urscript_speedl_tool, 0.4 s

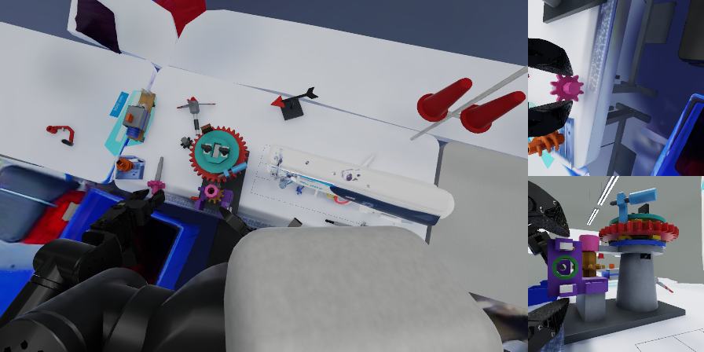R -127 768 63, -74 0 68, 0 100 0, 88. L -355 819 118, 1 84 54, -100 0 2, 36. Camera 863, 0 98 20, 100 0 0

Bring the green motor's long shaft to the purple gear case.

speedl(in_tool([0.000, 0.000, 0.000, 0.00, 0.00, 0.00]), a=5) # right
rq_move(12) # right
speedl(in_tool([0.000, 0.001, 0.018, 0.00, 0.00, 0.00]), a=5) # left
rq_move(152) # left
